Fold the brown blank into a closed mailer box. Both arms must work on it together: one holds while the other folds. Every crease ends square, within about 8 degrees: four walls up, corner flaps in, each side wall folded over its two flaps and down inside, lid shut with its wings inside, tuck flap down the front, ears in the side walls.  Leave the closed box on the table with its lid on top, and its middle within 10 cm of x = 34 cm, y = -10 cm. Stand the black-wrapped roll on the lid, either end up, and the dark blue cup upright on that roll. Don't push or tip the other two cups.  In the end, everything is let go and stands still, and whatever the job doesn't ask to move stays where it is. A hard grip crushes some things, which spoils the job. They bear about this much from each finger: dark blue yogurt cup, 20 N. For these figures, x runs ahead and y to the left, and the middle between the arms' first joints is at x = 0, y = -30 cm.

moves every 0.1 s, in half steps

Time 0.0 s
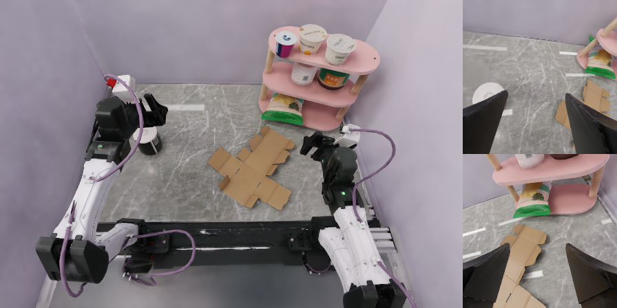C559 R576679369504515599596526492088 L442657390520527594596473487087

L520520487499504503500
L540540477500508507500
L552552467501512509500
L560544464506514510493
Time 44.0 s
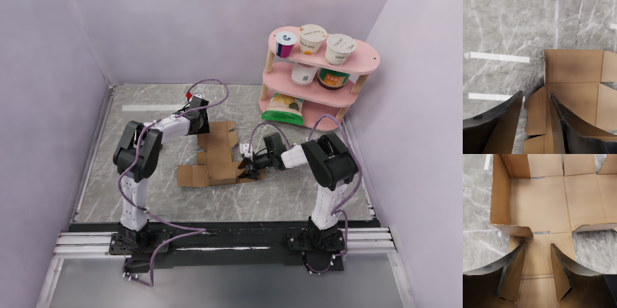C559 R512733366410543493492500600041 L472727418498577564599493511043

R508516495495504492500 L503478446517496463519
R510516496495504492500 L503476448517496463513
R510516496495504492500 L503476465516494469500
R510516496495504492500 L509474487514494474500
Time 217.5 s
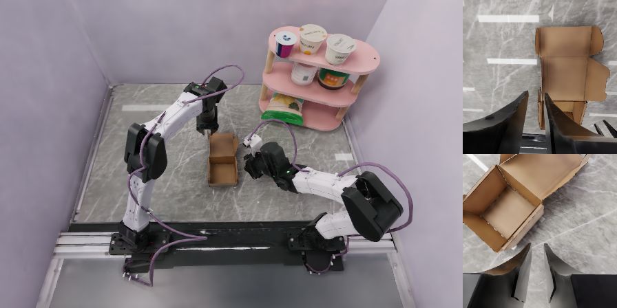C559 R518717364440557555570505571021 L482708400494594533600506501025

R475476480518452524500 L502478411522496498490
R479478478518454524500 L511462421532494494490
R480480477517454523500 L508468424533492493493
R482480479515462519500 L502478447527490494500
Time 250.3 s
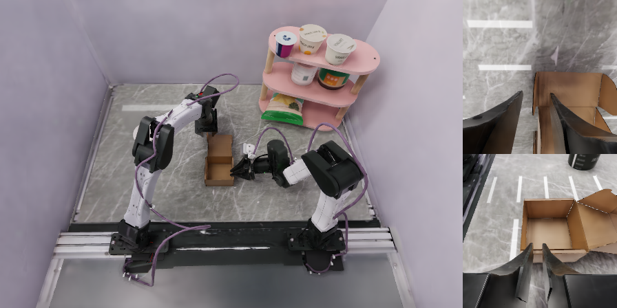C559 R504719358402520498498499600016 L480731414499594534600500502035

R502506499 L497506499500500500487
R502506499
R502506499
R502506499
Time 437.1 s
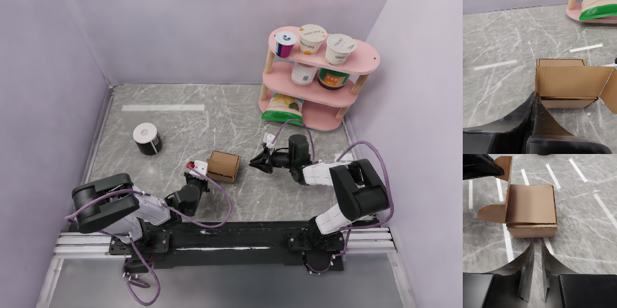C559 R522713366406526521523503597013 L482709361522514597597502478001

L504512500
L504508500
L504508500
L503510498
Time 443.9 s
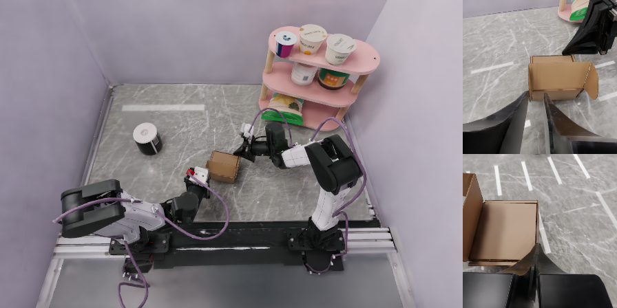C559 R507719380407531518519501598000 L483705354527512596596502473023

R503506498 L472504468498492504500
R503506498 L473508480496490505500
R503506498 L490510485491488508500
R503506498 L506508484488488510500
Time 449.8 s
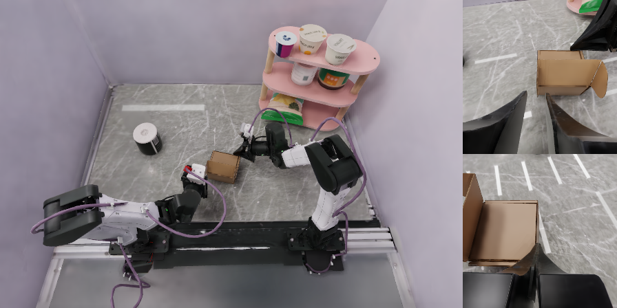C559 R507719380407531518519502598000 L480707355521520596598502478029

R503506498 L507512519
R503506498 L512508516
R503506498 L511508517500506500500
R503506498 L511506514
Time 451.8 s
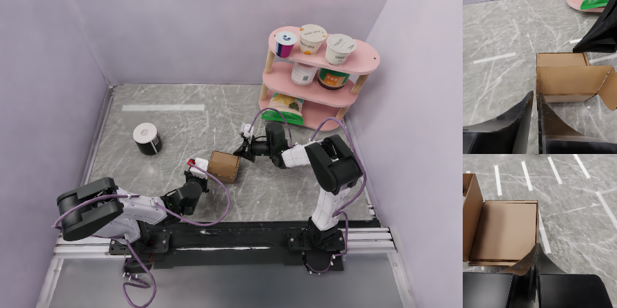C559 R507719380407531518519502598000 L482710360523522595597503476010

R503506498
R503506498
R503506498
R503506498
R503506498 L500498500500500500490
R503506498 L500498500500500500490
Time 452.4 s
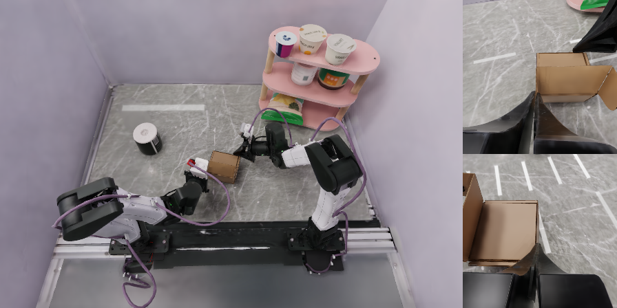C559 R507719380407531518519502598000 L482710360523522595597503476002

R503506498
R503506498
R503506498
R503506498
R503506498
R503506498
R503506498 L500500500500500500514
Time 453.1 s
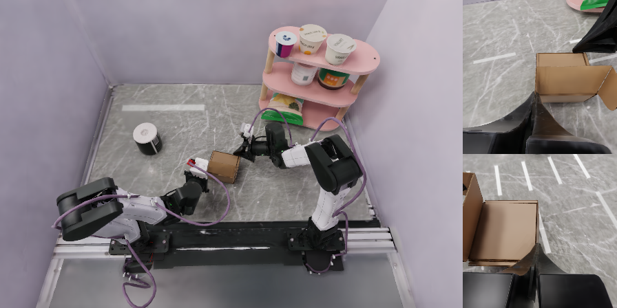C559 R507719380407531518519502598000 L482710360523522595597502476001

R503506498 L500500500500500500509
R503506498 L500500500500500500507
R503506498
R503506498
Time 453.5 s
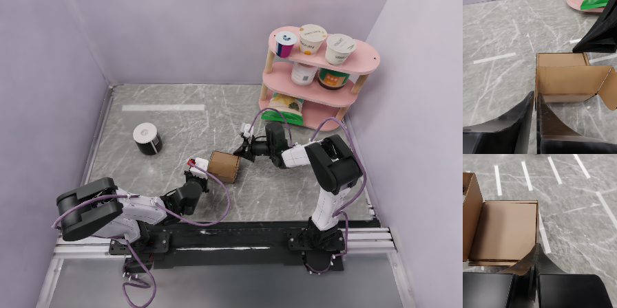C559 R507719380407531518519502598000 L482710360523522595597503476008

R503506498
R503506498
R503506498 L500500500500500500518
R503506498 L500500500500500500518
R503506498 L500500500500500500513
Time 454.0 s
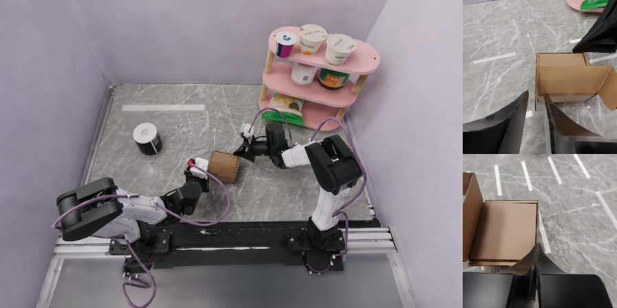C559 R507719380407531518519502598000 L482710360523522595597503476025

R503506498
R503506498
R503506498
R503506498
R503506498
R503506498
R503506498
R503506498
R503506498
R503506498
R503506498
R503506498
R503506498
R503506498
R503506498
R503506498
R503506498
R503506498
R503506498
R503506498 L497494488
R503506498 L494488475
R503506498 L489484464
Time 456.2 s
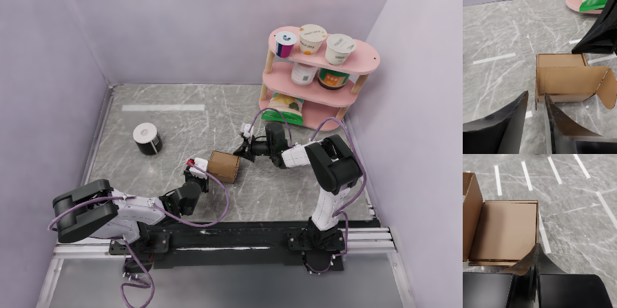C559 R507719380407531518519502598000 L482707359524521595597502475025

R503506498 L483486459
R503506498 L479494459495496503500
R503506498 L476500463493494507500
R503506498 L489486479475490509492
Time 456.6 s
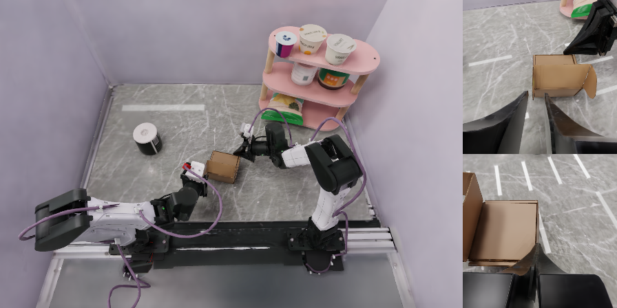C559 R507719380407531518519502598000 L481702353526520594596500473024

R503506498 L506466494459490507492
R503506498 L517460515447490506489
R503506498 L512484523439496508494
R503506498 L504528528431502515492
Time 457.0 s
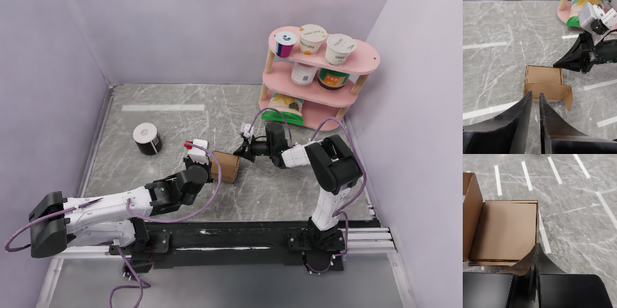C559 R507719380407531518519502598000 L486687359523534591597490479012

R503506498 L507554526426510519495
R503506498 L517552527426514514495
R503506498 L524542527429516508500
R503506498 L527548535432516508500
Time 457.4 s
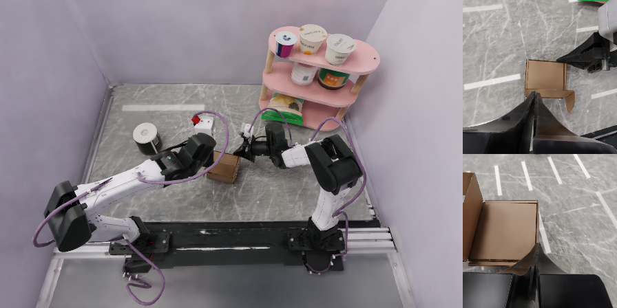C559 R507719380407531518519502598000 L488690368523561576597488480004

R503506498 L529560541435516510500
R503506498 L527568542439516513496
R503506498 L523568540445516514500
R503506498 L515550516460514509500
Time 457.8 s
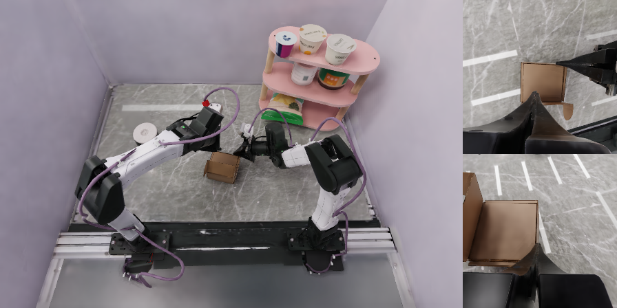C559 R507719380407531518519502598000 L492697379522579557597487480000

R503506498 L508534497475510506500
R503506498 L500526481484508505500
R503506498 L498522482490506504500
R503506498 L499536487490504504500
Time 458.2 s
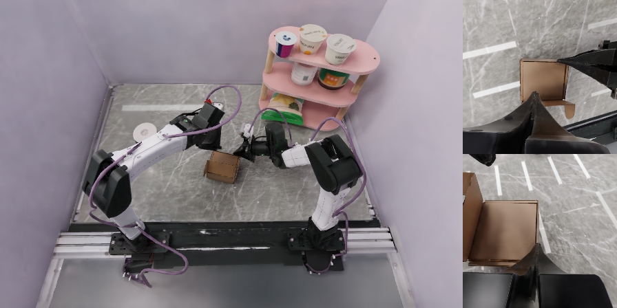C559 R507719380407531518519502598000 L492699378523583551597487479000

R503506498 L499552484492504503500
R503506498 L497570481490504504500
R503506498 L496584479489502505500
R503506498 L496578483490502504500
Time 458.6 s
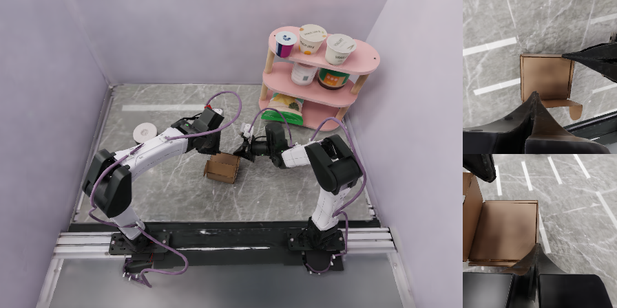C559 R507719380407531518519502598000 L491705376522585548597487478000

R503506498 L502570489494502502500
R503506498 L501554487
R503506498 L500542486
R503506498 L498524475
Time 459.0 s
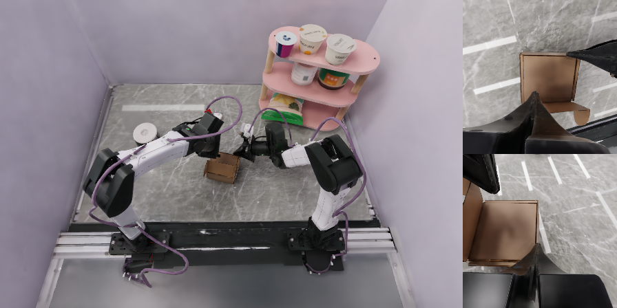C559 R507719380407531518519502598000 L491709375522585548597487478000

R503506498 L496514464
R503506498 L493512452
R503506498 L491504444
R503506498 L487504442
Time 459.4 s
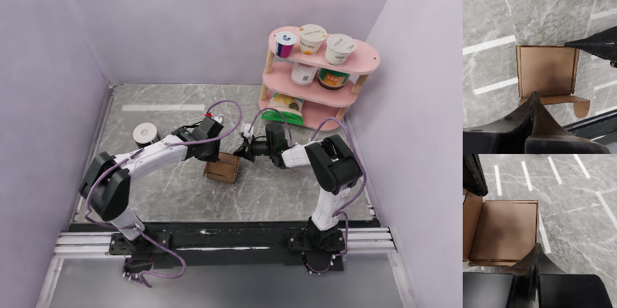C559 R507719380407531518519502598000 L491709371524585547596487476000

R503506498 L482510443
R503506498 L482522443495496503500
R503506498 L482530443494496506500
R503506498 L487534442494494506500
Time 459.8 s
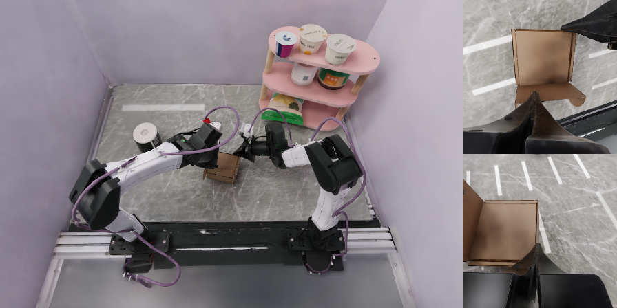C559 R507719380407531518519502598000 L491708364525585547596486475000

R503506498 L488536444496494505500
R503506498 L491538449496494505500
R503506498 L491540453498494504500
R503506498 L495532470499494503500
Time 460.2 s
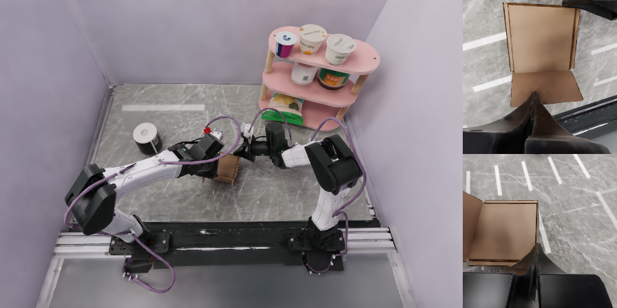C559 R507719380407531518519502598000 L490712356524586545596487475000

R503506498 L495532474503492501500
R503506498 L499528479507492500500
R503506498 L500530481509492499500
R503506498 L499524487507494500500
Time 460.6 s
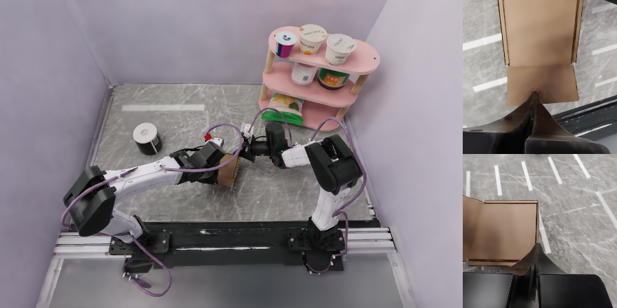C559 R507719380407531518519502598000 L491715353523586546596487475000

R503506498 L497522492509492499500
R503506498 L497522495511492498500
R503506498 L496526490512492497500
R503506498 L496528490512492497500
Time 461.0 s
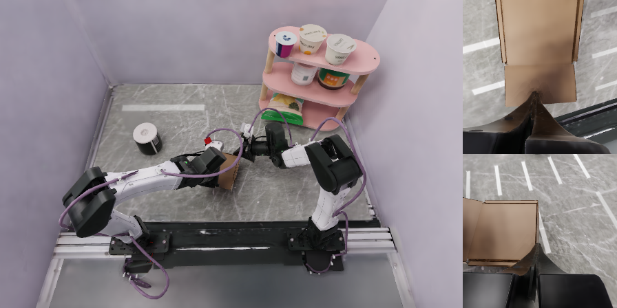C559 R507719380407531518519502598000 L491717352523584549596488476000

R503506498 L496524493512492497500
R503506498 L496518498509494499500
R503506498 L497512499506494498500
R503506498 L496510500504494500500
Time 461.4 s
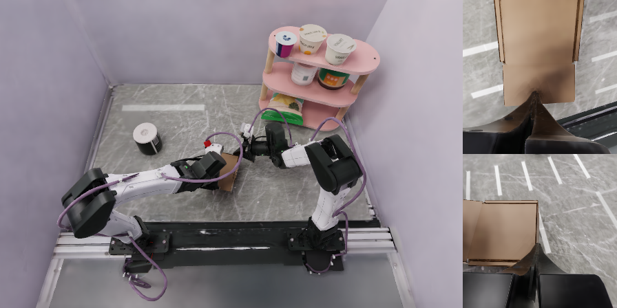C559 R507719380407531518519502598000 L491718352524582552596487476000

R503506498 L494510499504494500500
R503506498 L493512497
R503506498 L493512497
R503506498 L493512497
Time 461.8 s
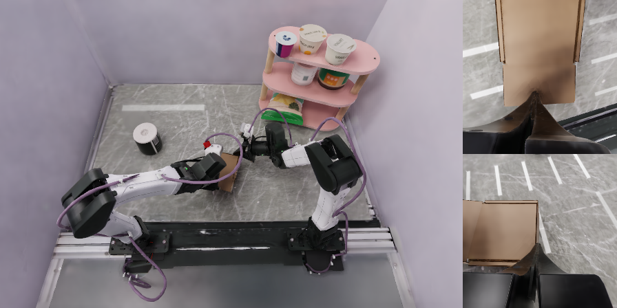C559 R507719380407531518519502598000 L491719351523581553597487477000

R503506498 L494506499
R503506498
R503506498
R503506498
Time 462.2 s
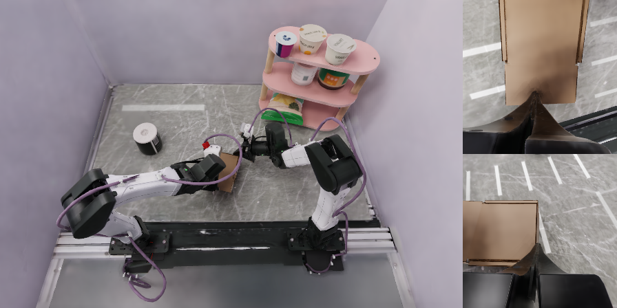C559 R507719380407531518519502598000 L491719352523581555597487478000

R503506498
R503506498
R503506498
R503506498
R503506498 L502506499
R503506498 L503510498503502501500
R503506498 L506514498506500501500
R503506498 L506516498508500502500
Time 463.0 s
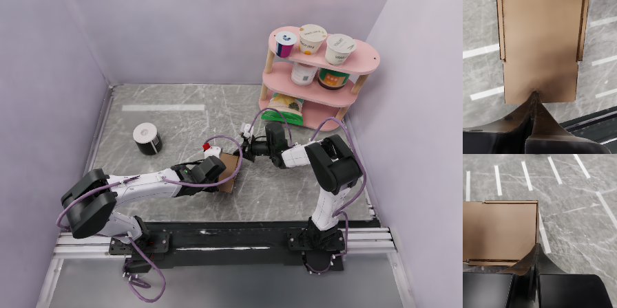C559 R507719380407531518519502598000 L491720351523580555597488477000

R503506498 L507514503509498504500
R503506498 L504516507509498504500
R503506498 L503518508510496505500
R503506498 L503522508509496506500
